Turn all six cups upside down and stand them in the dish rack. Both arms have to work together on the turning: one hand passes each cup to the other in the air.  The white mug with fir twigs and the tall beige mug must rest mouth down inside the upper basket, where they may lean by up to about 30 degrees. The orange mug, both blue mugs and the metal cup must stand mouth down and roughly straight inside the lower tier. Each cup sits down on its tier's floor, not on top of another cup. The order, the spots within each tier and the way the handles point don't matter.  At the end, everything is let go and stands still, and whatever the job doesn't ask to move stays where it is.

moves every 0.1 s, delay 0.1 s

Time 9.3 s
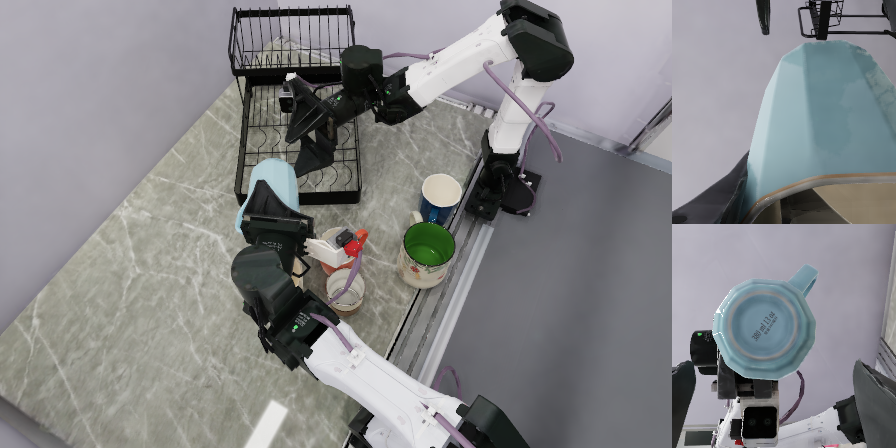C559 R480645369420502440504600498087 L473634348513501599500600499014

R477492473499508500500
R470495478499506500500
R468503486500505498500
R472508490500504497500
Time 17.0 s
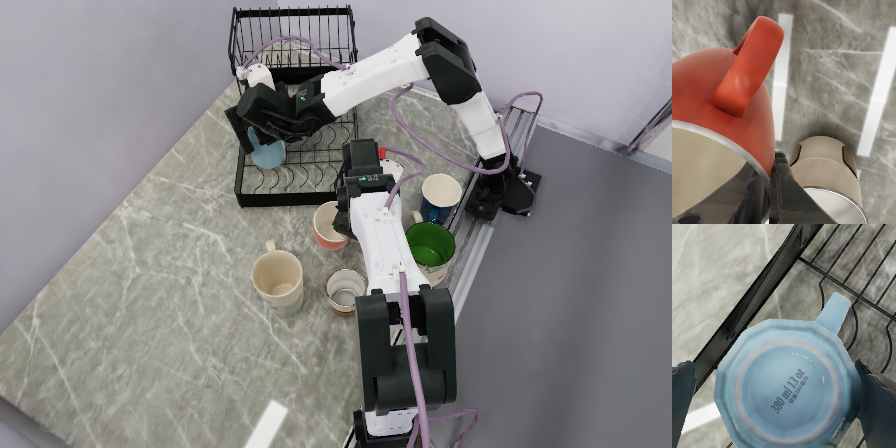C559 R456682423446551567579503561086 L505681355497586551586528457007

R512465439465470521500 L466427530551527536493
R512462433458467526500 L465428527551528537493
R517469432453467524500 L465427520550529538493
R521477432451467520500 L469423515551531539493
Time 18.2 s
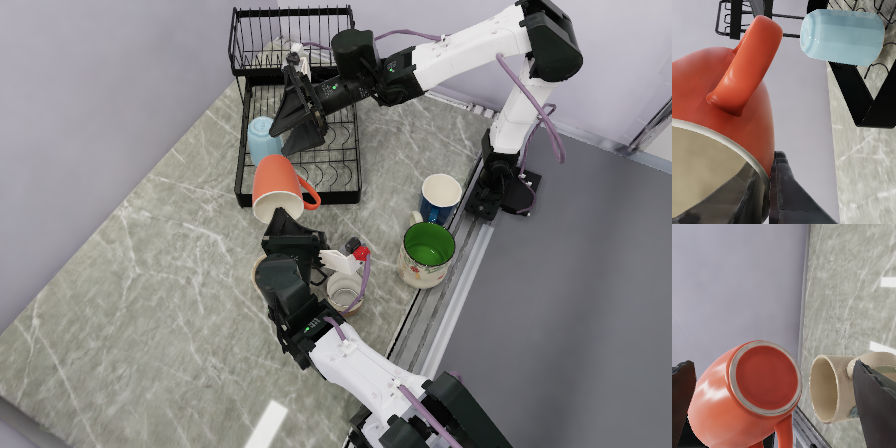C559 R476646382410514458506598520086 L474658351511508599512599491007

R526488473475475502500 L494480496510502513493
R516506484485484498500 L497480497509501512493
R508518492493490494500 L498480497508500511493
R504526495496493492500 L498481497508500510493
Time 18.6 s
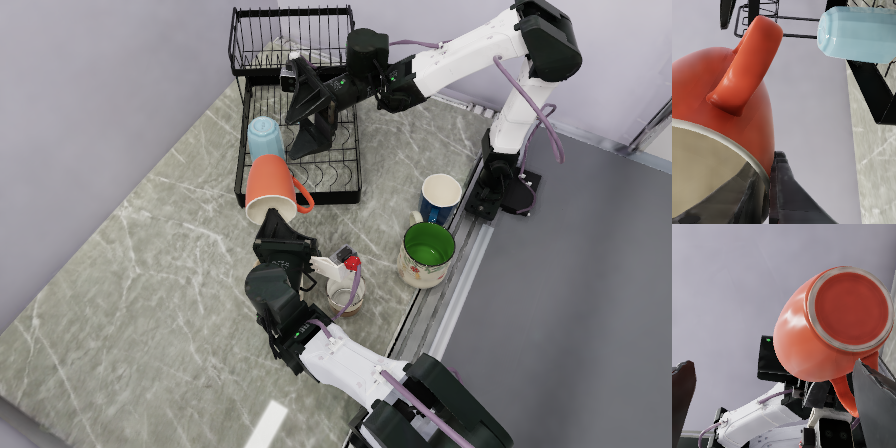C559 R480638377417498444497600501086 L474657350513505599508599494007

R503526496497493492500 L497483497507499510493
R503526497498494493500 L497483497507499509493
R503527497498494492500 L497484498506499509493
R503527497499494492500 L498486499506500507493
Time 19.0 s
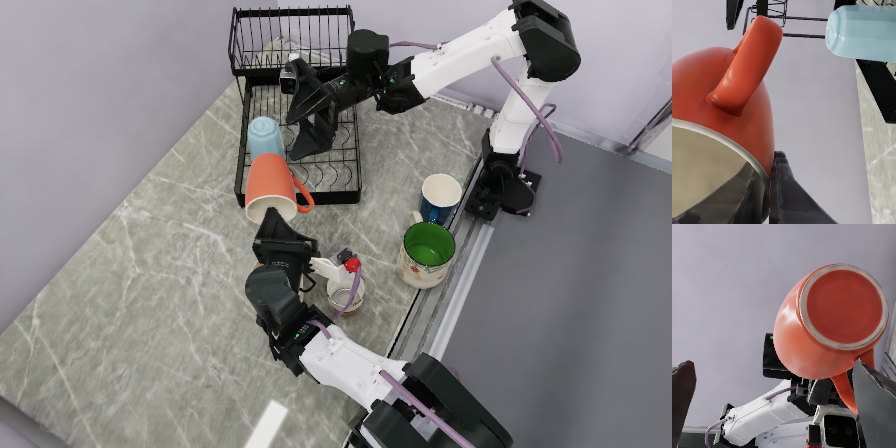C559 R481638376418497443497600500086 L473656350513503599506600496007

R503525498499495493500 L499489500504500505493
R502516498499496495500 L500493500503500503493
R502506499 L500497500
R501499499
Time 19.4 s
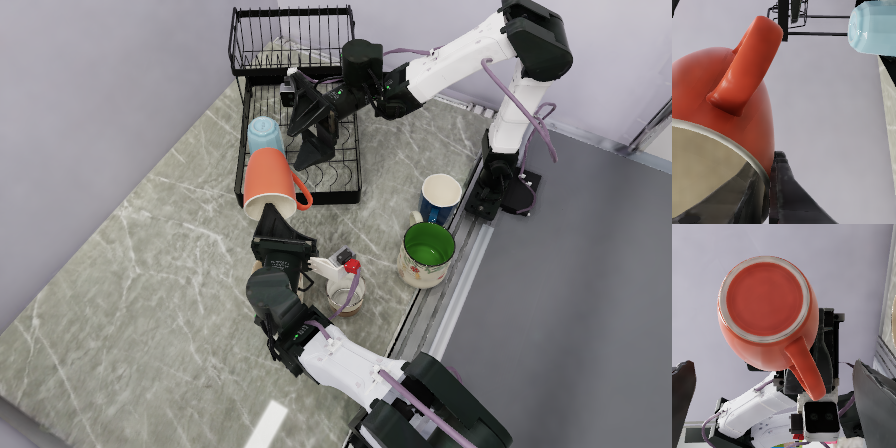C559 R481645376421502439504600498086 L473652350513499599499600501007

R500497500
R500497500 L499502500
R499497501 L499503500
R499497501 L499503500
R499497501 L499503500
R499497501 L499502500
R499497501 L499502500
R500497500 L499502500
R500497500 L499502500
R497498498501502500500
R494498496501503499500
R485495486502503499500
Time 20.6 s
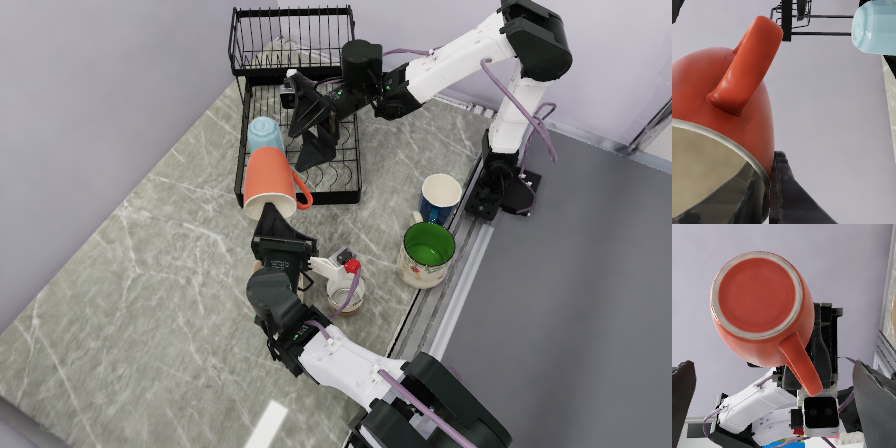C559 R481645376421502439505600498086 L473652350513499599499600501007

R476492476503504500500
R467489466504502501500
R462495463504501501500
R464502470503501499500
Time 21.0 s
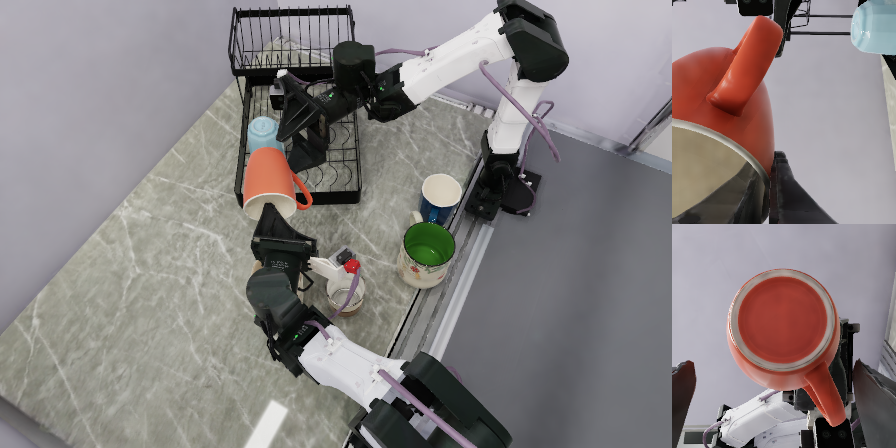C559 R475641368421501439502600499086 L473652350513499599500600501007

R468506476502501498500
R479505483
R487501487502500500500
R493500492
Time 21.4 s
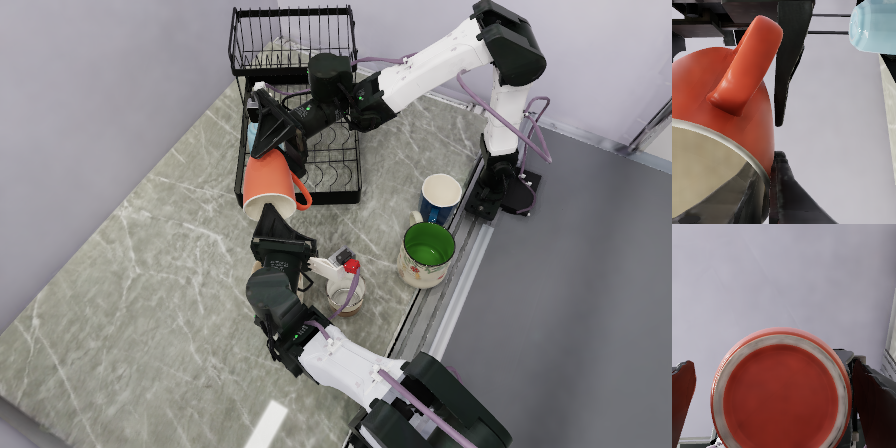C559 R468642363421503438504600500086 L473653350513499599500600501007

R495500494
R495501494502501501460
R496502494502501500460
R496500494501501501460
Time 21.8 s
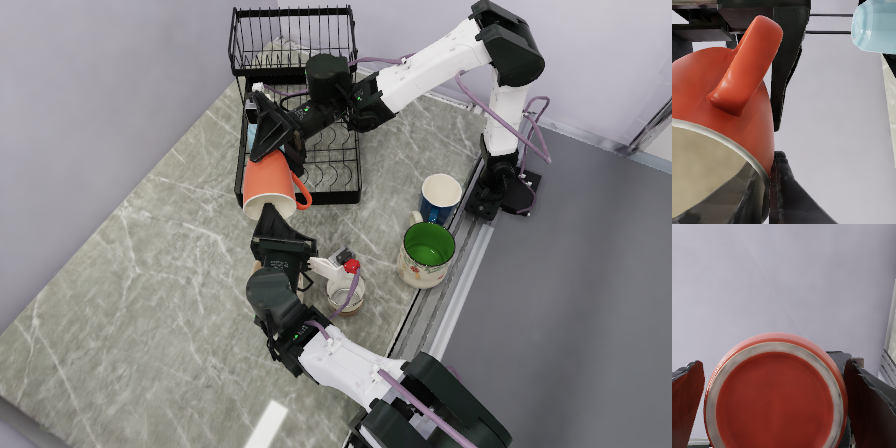C559 R467643362421504438505600500071 L473652350513499599499600501007

R496497494501501502460
R497497495501500502460
R498497495501500502460 L502501501
R501487496500499505490 L505513498496502495514
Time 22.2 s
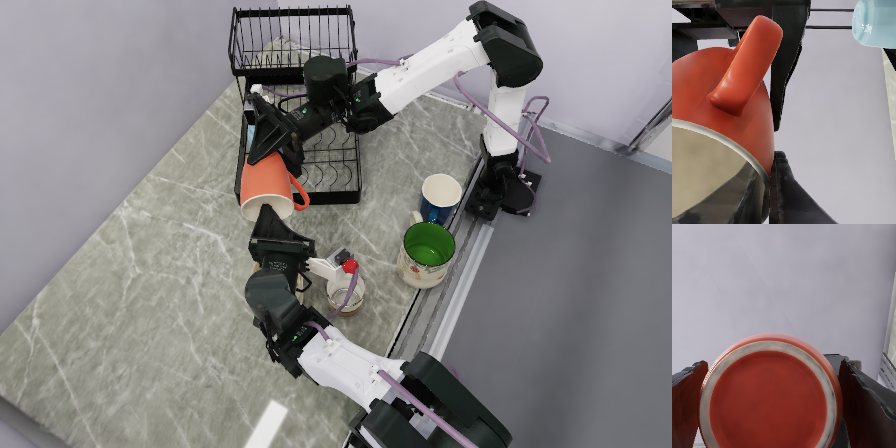C559 R466643362421504439505600501071 L472652349511499599499600501007

R503477497499499509490 L510524495492504490514
R504479499499498508490 L511528482491504487532
R503482504499498506490 L511530469490502484521
R498489519502502503490 L507533462487494476515
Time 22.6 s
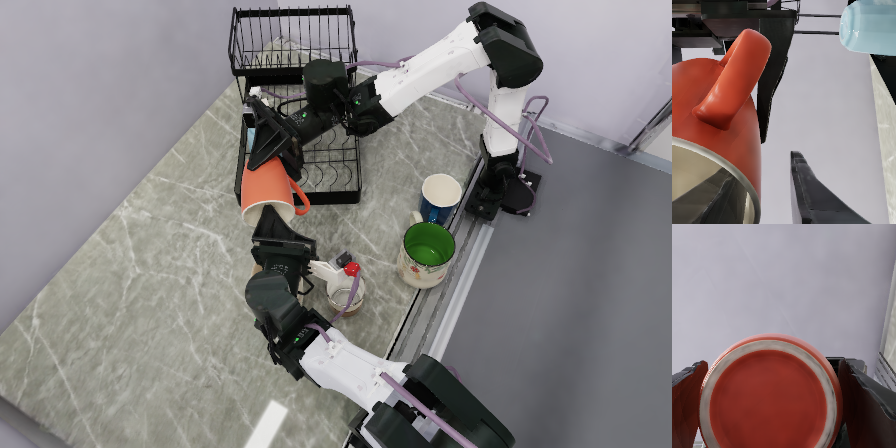C559 R466643360421504439503600503071 L473655347513502599503600498031

R495496529506505501490 L502536463484487469500
R496506542517513497490 L504541473479479460500
R497514554527521494490 L503549480475472453500
R505514564536526494490 L506550487475466451500
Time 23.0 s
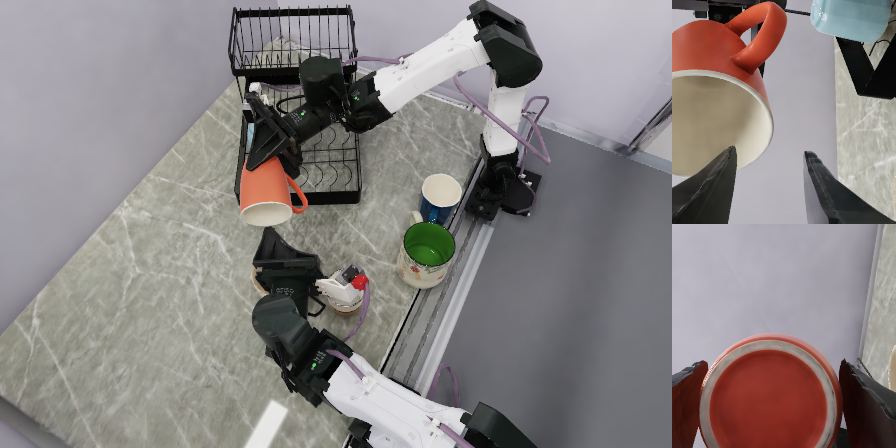C559 R464650366418516446509598516071 L475659337500511599528596490039

R513505568542527495490 L510542492477464453500
R519499573545525496490 L513532494479462458500
R521500577546525495490 L513526492480459462500
R523506581546525492490 L519524492480459464500
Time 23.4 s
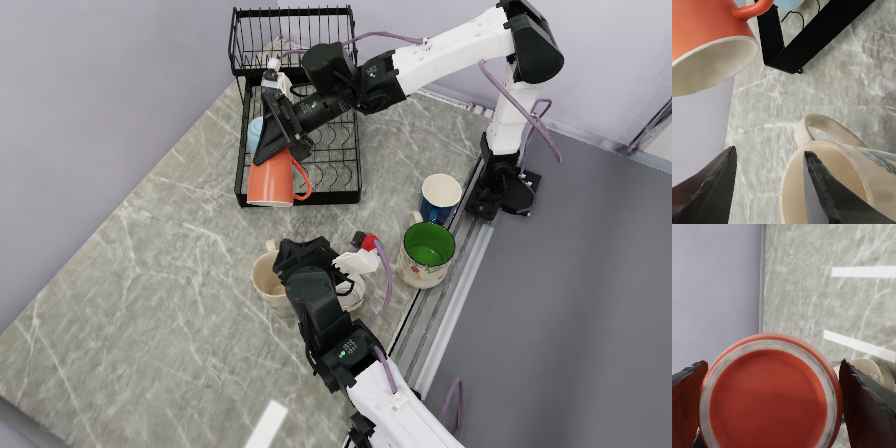C559 R468655379412538472521585548071 L483666338486530594561578484039

R525512583545525490490 L524524490479458465500
R526512584544525487490 L531524490477459467500
R527508584544525487490 L537525488474460468500
R528504583542526486490 L544522486471463470500
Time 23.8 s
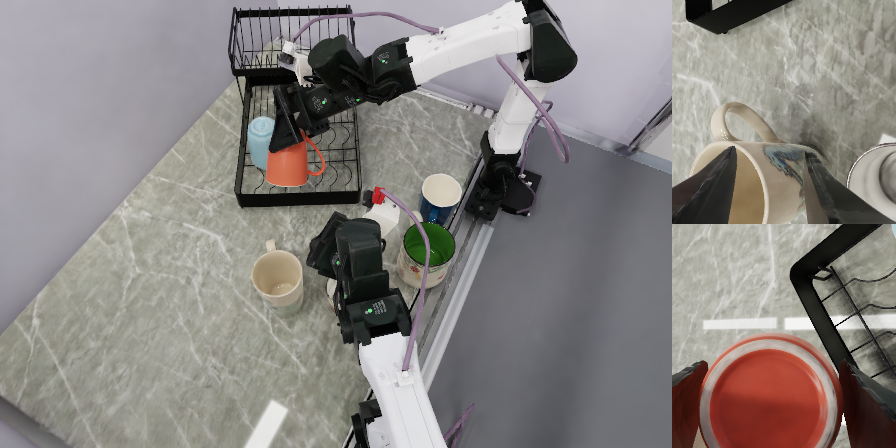C559 R475664400418555514545547576071 L498670341476557578588548492039

R528500581541527487490 L549520484469465470500
R524499574536526487490 L556515484466468471500
R520502568532525488490 L562515484463470470500
R512505549520519491490 L565515489462476472500
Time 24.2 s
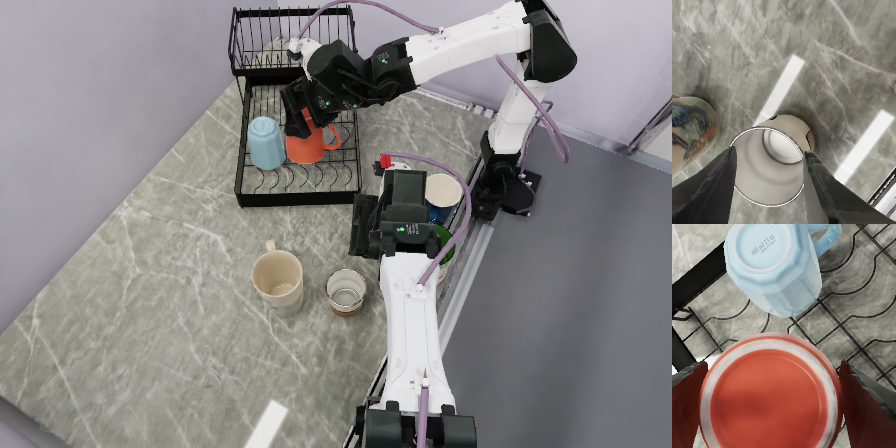C559 R481667417432554549563510577071 L517673344480583552598520506039

R506506533511513495490 L566514493464482473500
R504500523505509499490 L549510498474490482500
R502492518502507503490 L532505501484496489500
R502489517501507504490 L515501495491498495500
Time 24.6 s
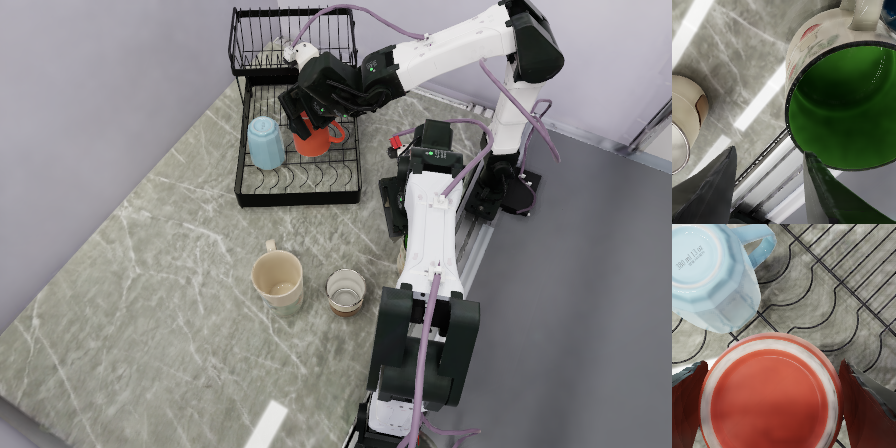C559 R482671421439554558568498574071 L533676349493596528599503515039

R502490516501507504490 L506497492494499498500
R502490516500507504490 L503498491495500499500
R502491516500506504490 L502499491495500500500
R502492514500506504490 L502499491496500500500
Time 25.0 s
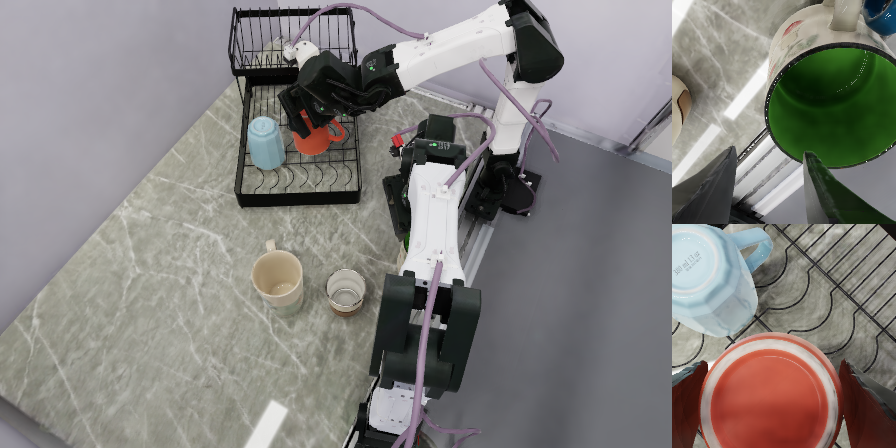C559 R482670422440554559569498573071 L534676350494596527599501516039

R502493509500504503490 L501499492496500500500
R500494502500502503490 L501499493496500500500
R499495498499501503490 L501500495
R499495498 L501501497
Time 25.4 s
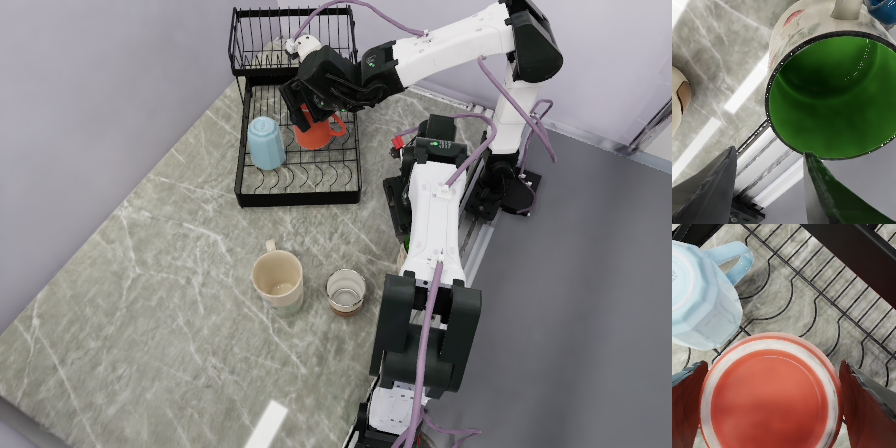C559 R483670426442553562572497570071 L534675348494597525599502516039

R499495498 L501502498
R499495498
R499495498
R500495499
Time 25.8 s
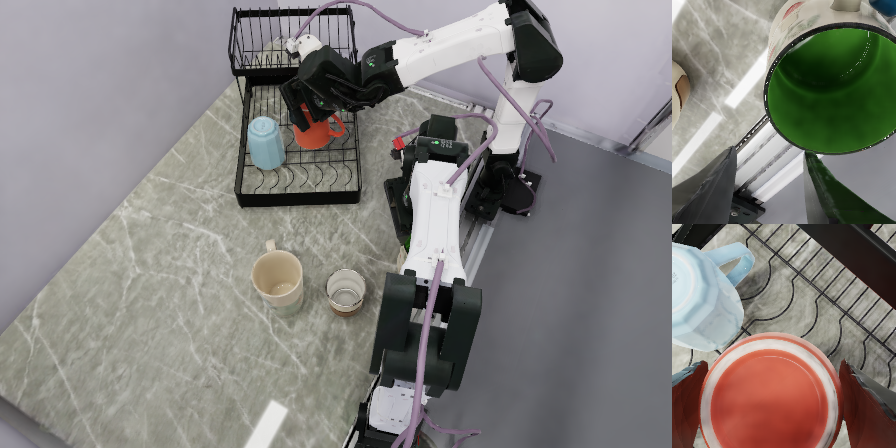C559 R483669426442553562572499569071 L534675347494597523599502516039

R500496499
R500497500
hold
hold
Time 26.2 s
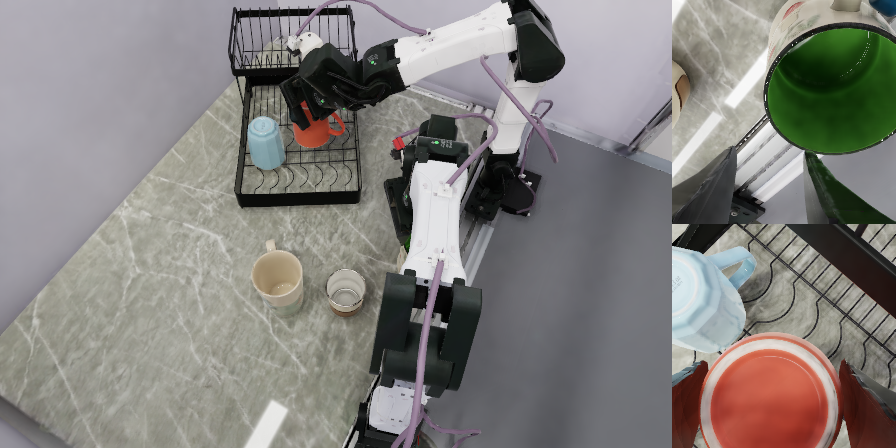C559 R483668426441552562572500569071 L534675347494597523599502516039

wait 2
R497502499500499502490 L500503505503500500500
R494502498500500505490 L501505509505501499500
R494516497500500506490 L501518511506501499500
R496533496500500506490 L501530510506501499500
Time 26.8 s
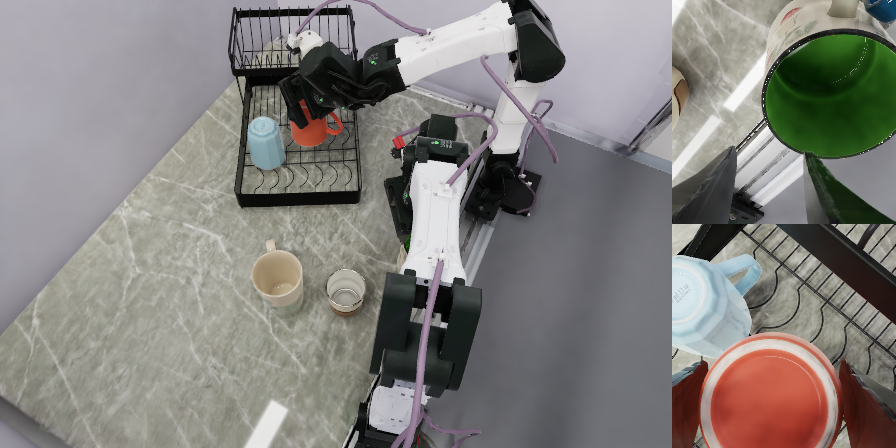C559 R481667426439550562572502569071 L535676348495597525599501516039

R502552496500500501490 L500540506504500500500
R506563496 L500541506504500500500
R505559496500500495490 L499537505503500500500
R506557496500500493490 L499536502502501500500
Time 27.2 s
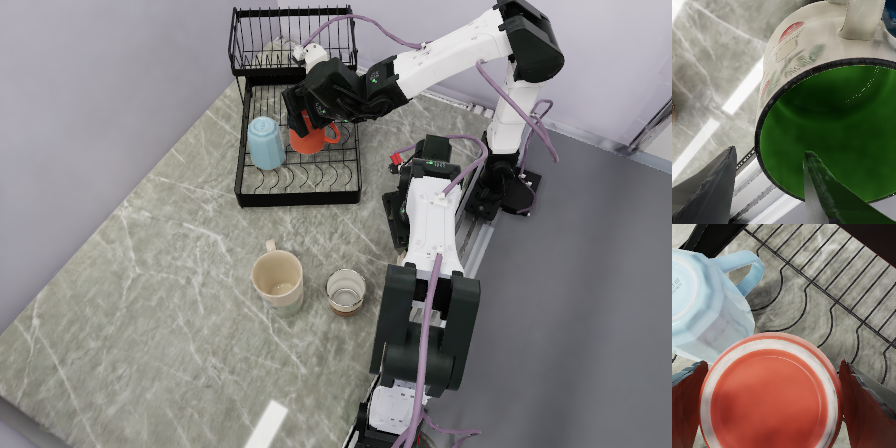C559 R481677426437546562573506569071 L535689348495597525599501516039

R508547496500500492490 L499527499500501500500
R510539497500500492490 L498519496499500500500
R510531497500500493490 L498510499500500500461
R509528497500500493490 L498506499500500500460
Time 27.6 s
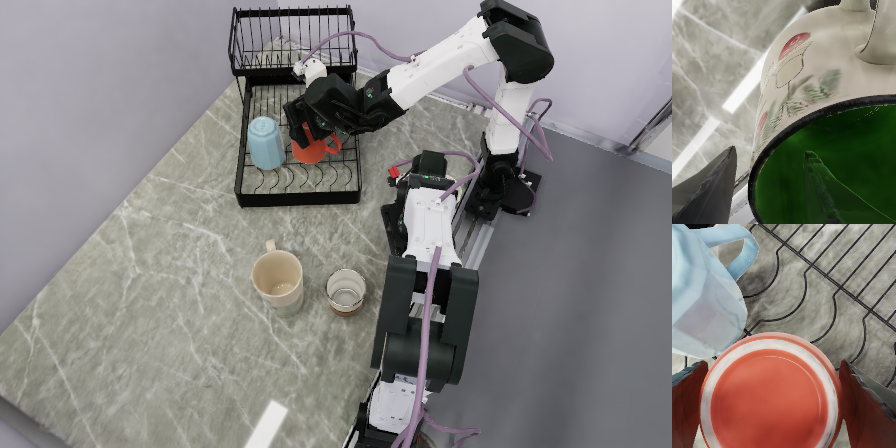C559 R481682426438548563573505569071 L534695347495597523599502516027

R510529497500500493490 L498505499500500500473
R510529497500500493490 L499505498500501500493
R510530497500499493490 L499504499500501500493
R510530497500499492490 L498505498500500500493
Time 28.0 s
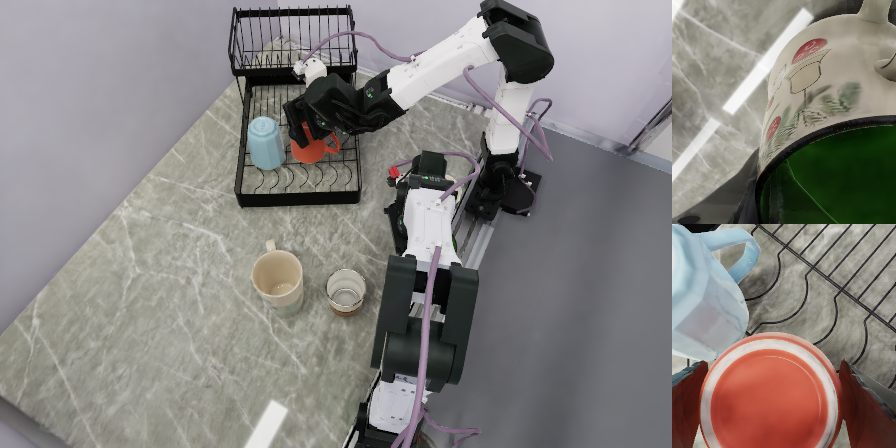C559 R481682426438547563573505568071 L534695347494597524599502516007

R510527497500499492516 L499498498
R506517497500500495516 L500492498501500498493
R507506498500500496516 L496481490499501500493
R512505498499501494500 L492470482497502501493
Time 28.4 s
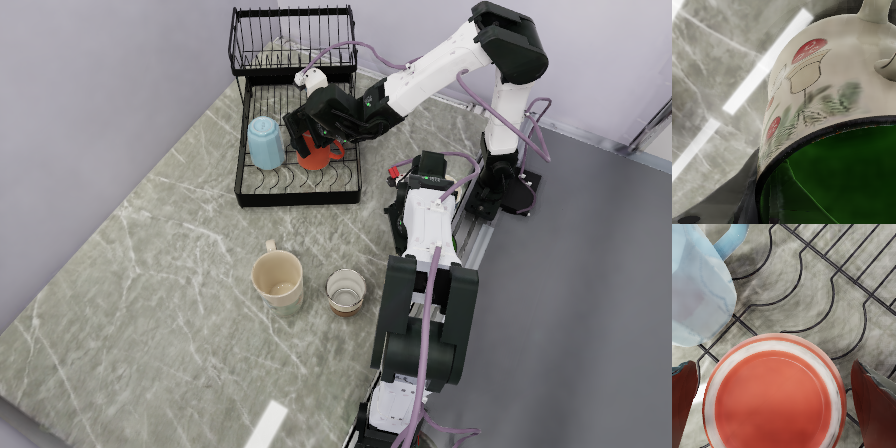C559 R483688425440549563573502568086 L534695347494597524599502516007

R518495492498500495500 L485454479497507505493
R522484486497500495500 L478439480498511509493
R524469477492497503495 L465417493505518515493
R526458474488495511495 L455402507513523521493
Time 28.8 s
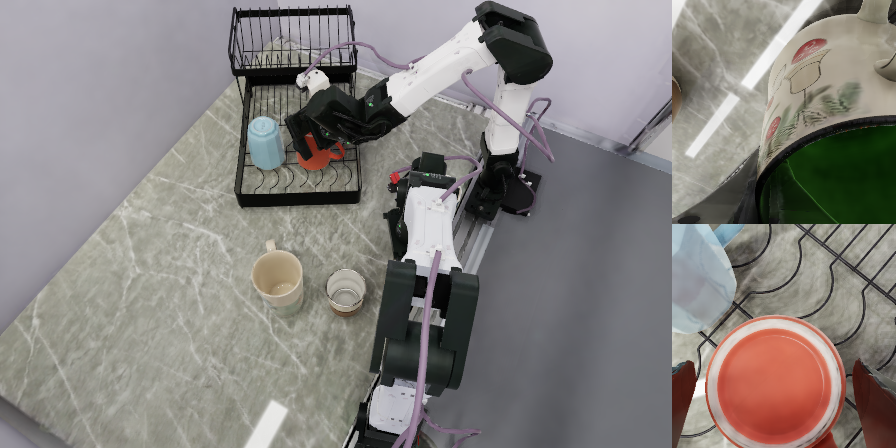C559 R485686422440551562573502569086 L532691340491599514599508509007

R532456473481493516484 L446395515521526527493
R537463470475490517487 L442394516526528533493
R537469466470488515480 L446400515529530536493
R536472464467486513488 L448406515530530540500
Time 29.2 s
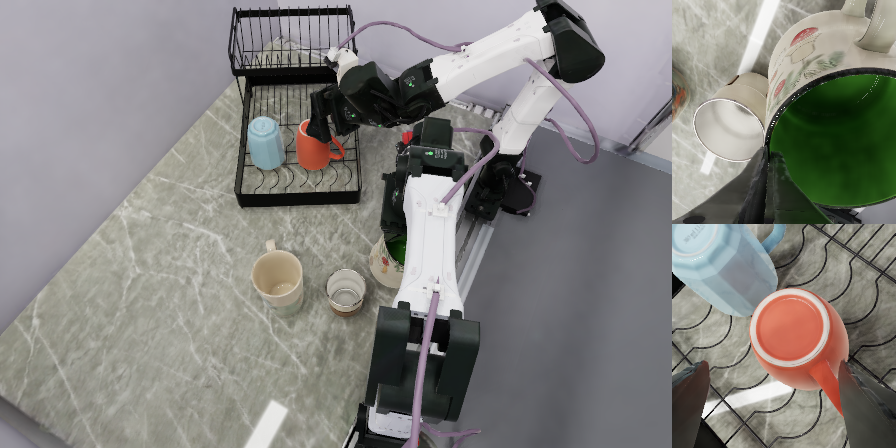C559 R494668415426544550565531569067 L519662346478588541594530486000

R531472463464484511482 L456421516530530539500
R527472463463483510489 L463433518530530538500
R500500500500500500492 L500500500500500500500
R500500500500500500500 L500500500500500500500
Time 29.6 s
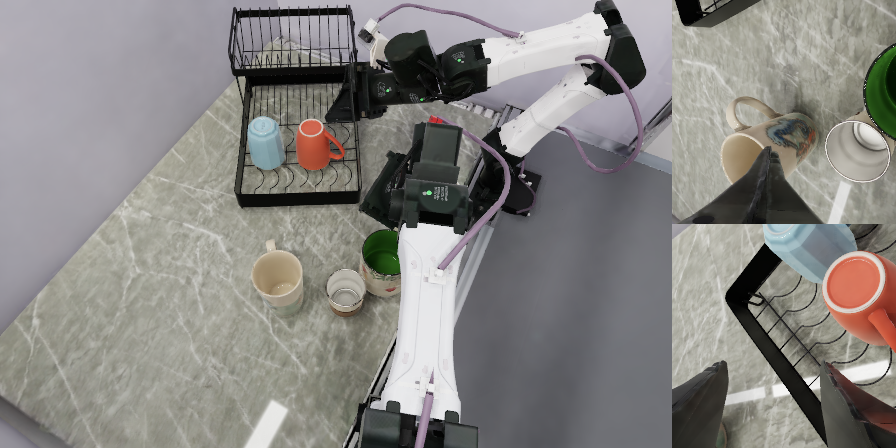C559 R501655409414540533551558563050 L511648348472570566578557473000

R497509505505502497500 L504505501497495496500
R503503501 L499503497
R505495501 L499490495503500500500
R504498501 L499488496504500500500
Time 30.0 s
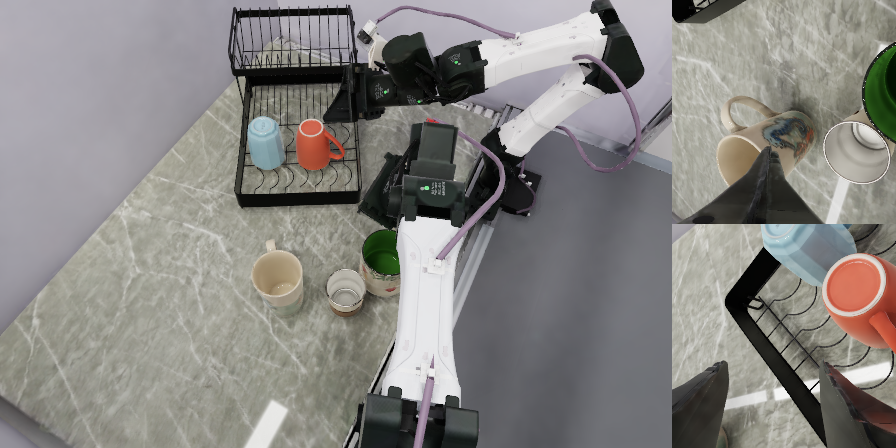C559 R499656409415539536553557563050 L511651349471573562579554473000

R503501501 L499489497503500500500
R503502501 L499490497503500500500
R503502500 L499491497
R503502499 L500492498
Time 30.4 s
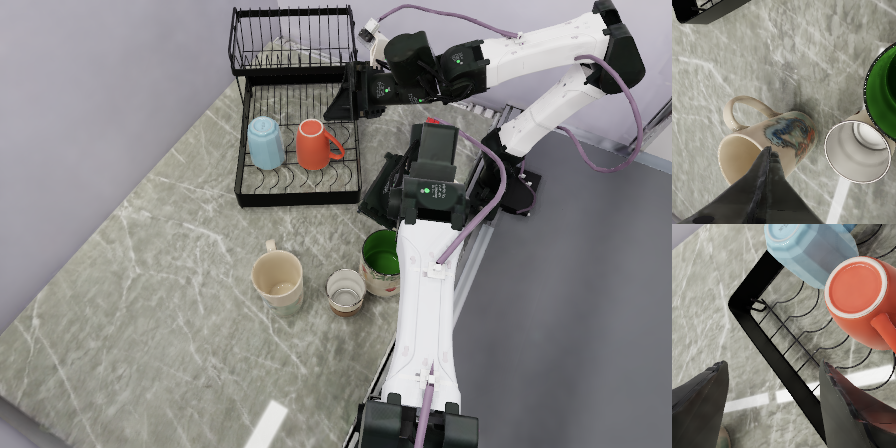C559 R500656409415539536553557563050 L511650348472572563580555474000

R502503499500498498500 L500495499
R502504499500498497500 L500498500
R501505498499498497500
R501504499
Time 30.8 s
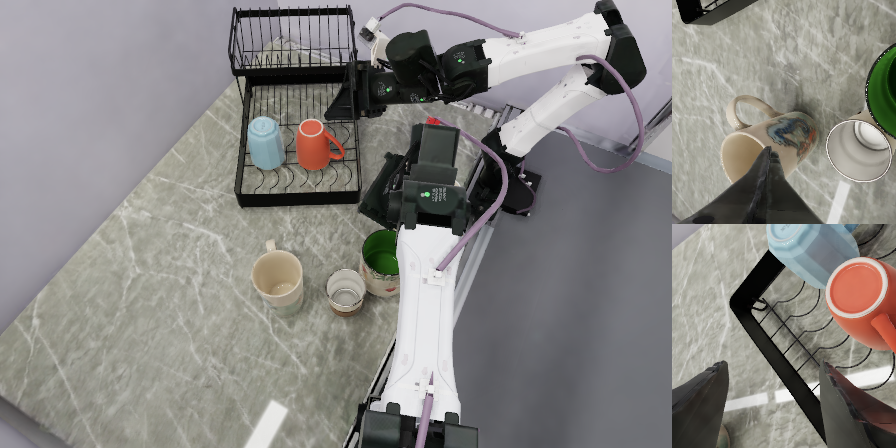C559 R500656409415539535552556564050 L511649348472571564580555474000

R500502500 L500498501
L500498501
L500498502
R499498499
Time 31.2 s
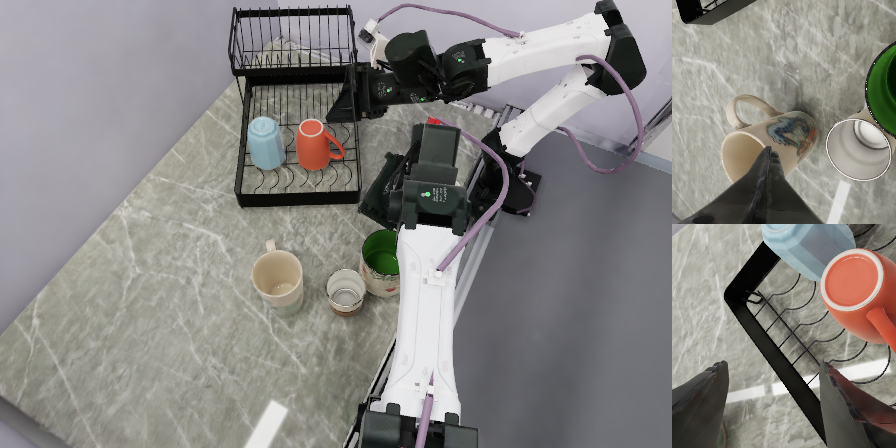C559 R500657409415541534553556564050 L511649348472571564580555474000

R499498500
R498498500
R498498500 L499502501
R498498500 L499502501
R499498500
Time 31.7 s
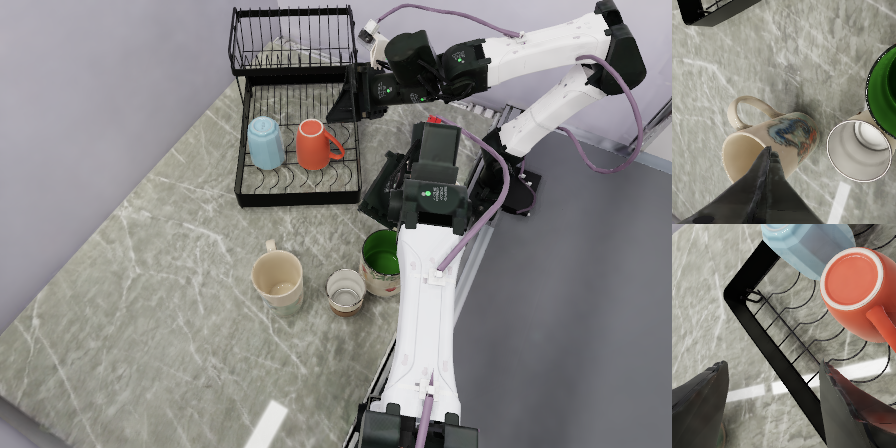C559 R501657409415541534553556564050 L511649348472571564580555474000

R499497500
R499497500
R499497500
R499497500 L506510498496502495514
R499497500 L512520496492504489508
R499497500 L518542494480505477537
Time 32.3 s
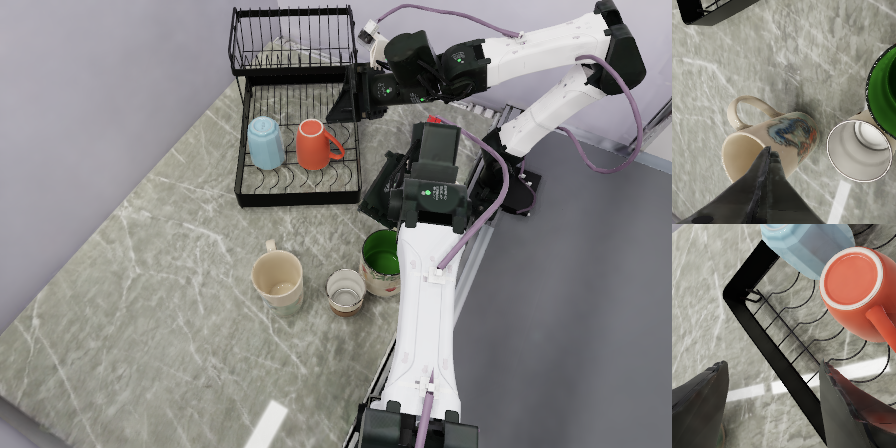C559 R500657409415542534553556564050 L511650348473573563580553473010

R499497500 L522561491469505467528
R499497500 L516567494464503463525
R499497500 L512565495463501463500
L507544497474500472500
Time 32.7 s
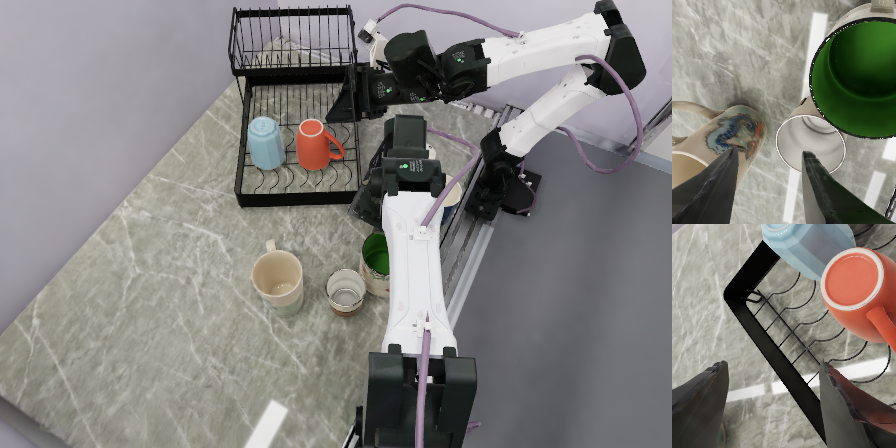C559 R500657409415541534553556564049 L512668349494593537590521461039

L503524500485499482500
L504507497494500489500
L506498496498501492500
L506498495498501494500
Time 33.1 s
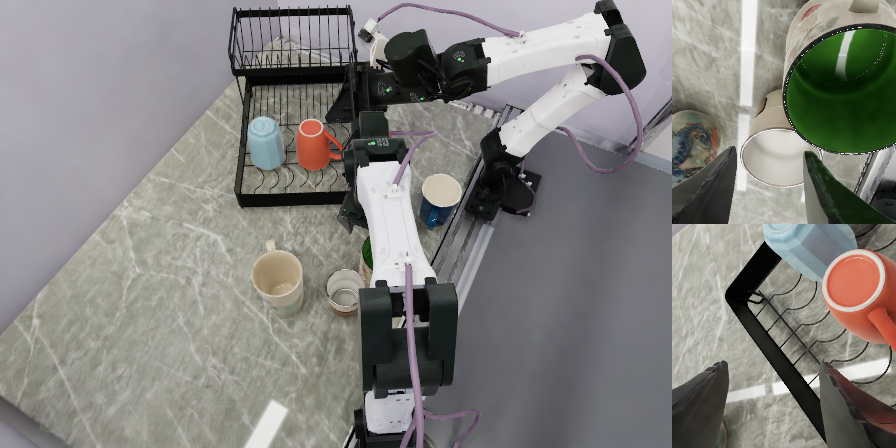C559 R500657409415541534552556564049 L512674350504596526592507462039

L505499494498501494500
L504499495498501495500
L504499495498501495500
L503499495498501496500
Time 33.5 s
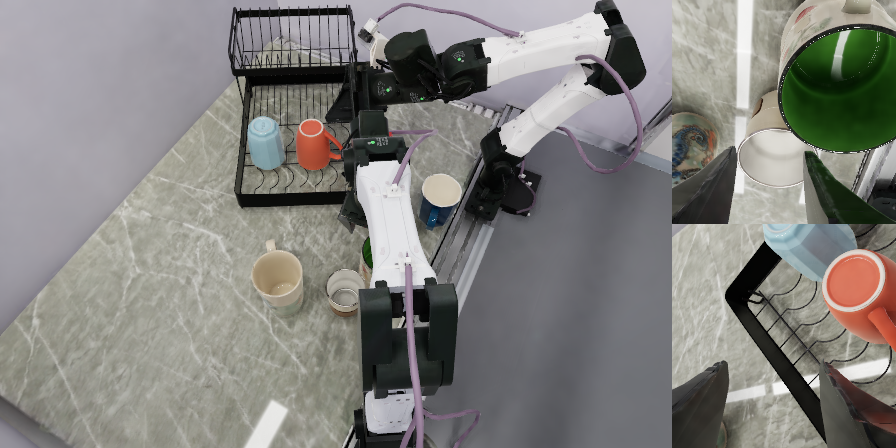C559 R500657409415541534552556564049 L512674350506596526592505461039

L502500497499500497500
L502501498
hold
hold
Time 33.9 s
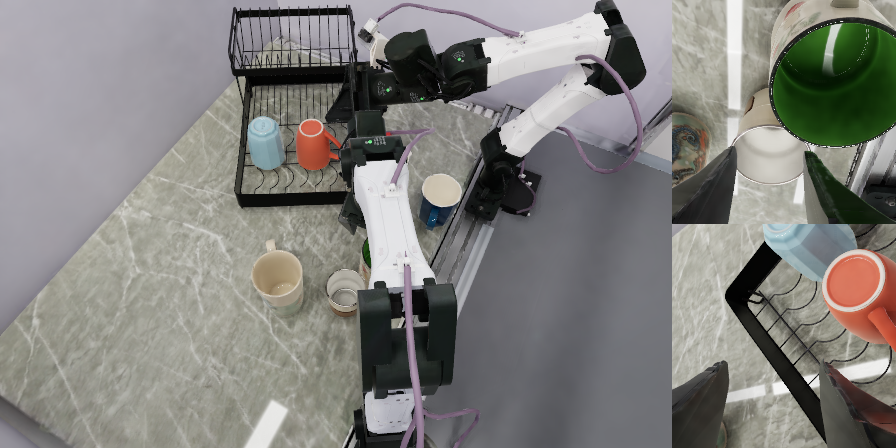C559 R500657409415541534552556564049 L513673349509596525592501461039

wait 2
R499498493497498502500 L499503504502500500500
R498495486493495503500 L499506508504500501500
R496485470485489507500 L499519511504500501500
R495474455477482511500 L499533513505500501500
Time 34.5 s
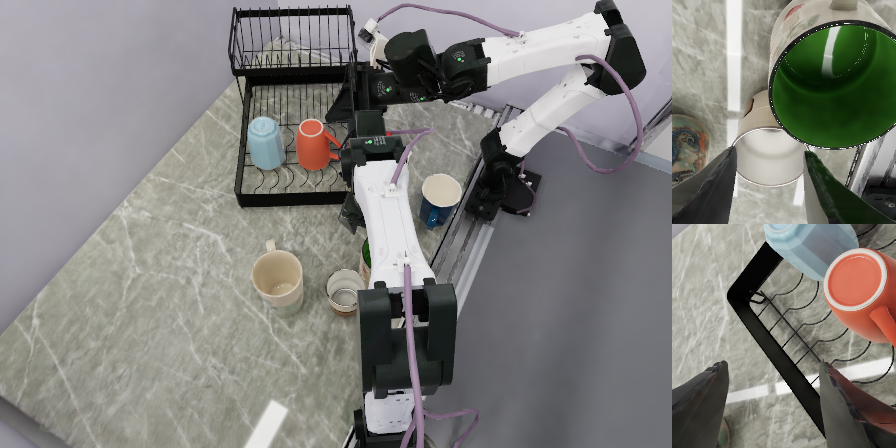C559 R500656408415541532551559562049 L513674350509596526592502461039

R495464445471477515500 L499545510503500501500
R497456439467474518500 L499550509
R499454440466473518495 L499547508502500501500
R501453442465473518495 L498545505501500501500
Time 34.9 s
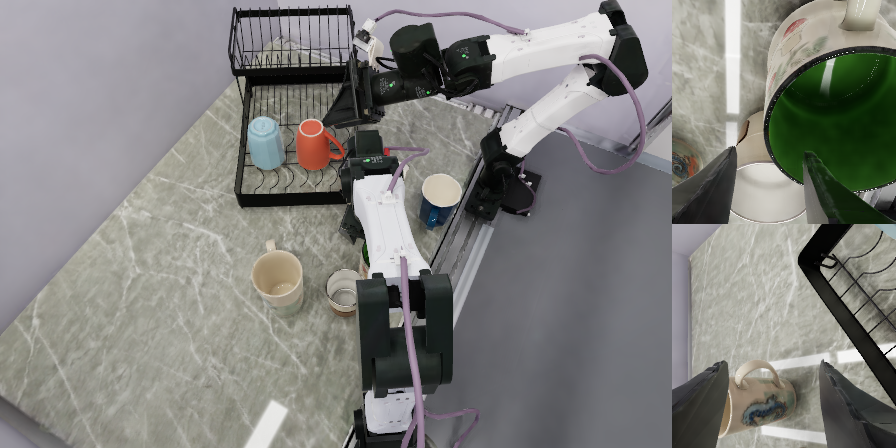C559 R498650397407536510536577553049 L513686349510596525592501461039

R503456447465472516500 L499533502500500501500
R505457451465472515500 L499523499499500501500
R507463456466472513500 L499513500500500501461
R508470461467472511500 L498508501500500501461
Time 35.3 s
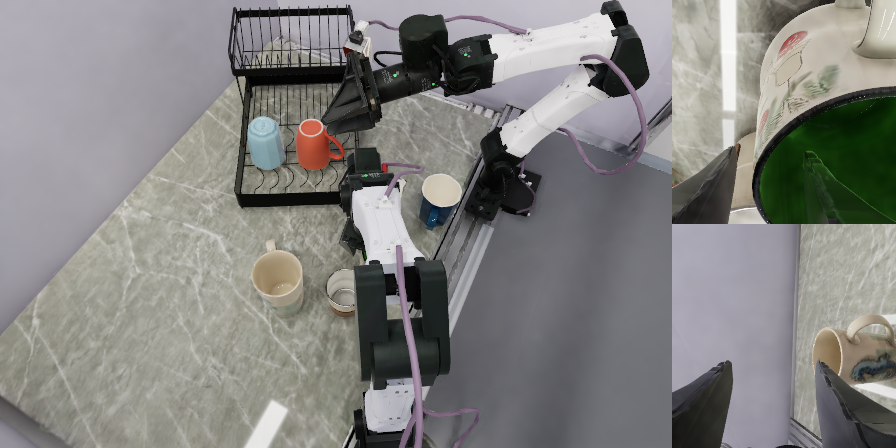C559 R497635383404516478510596527045 L513694349510597523592500461027

R507484467471474507500 L501502498500499500473
R507493472474476504500 L505497495498498498493
R505503480483483501500 L508484498500498498493
R504510488490489498500 L512472501502498499493
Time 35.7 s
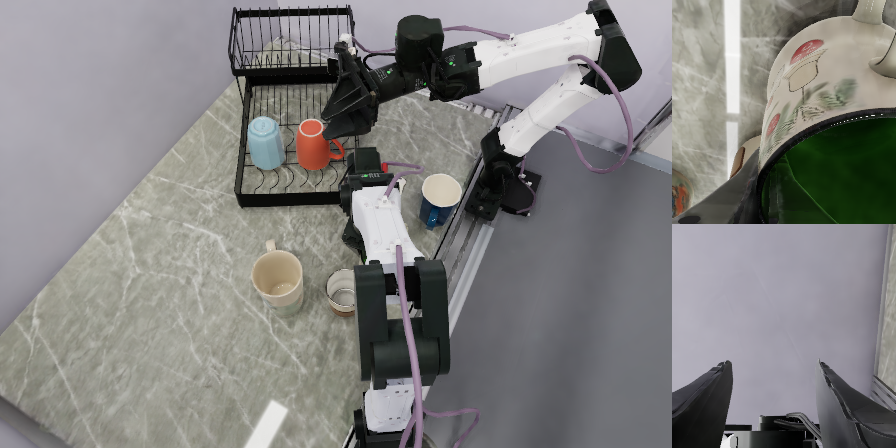C559 R495631376409502458501600502045 L513694349509597524592501460007

R505511493496493498500 L513454518516500500493
R506512496498495498500 L512439535531502501493
R506512497499496498500 L510423545547508506493
R506513497500496498500 L506408551560514509493
